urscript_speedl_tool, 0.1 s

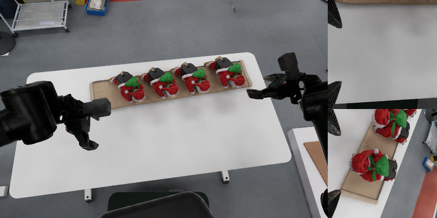R 385 767 461, -37 75 54, 82 -1 58, 94. L -230 765 241, 22 97 0, 12 -3 -99, 93. Camera 922, 1 91 41, 100 -1 0

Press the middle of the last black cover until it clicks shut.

halt
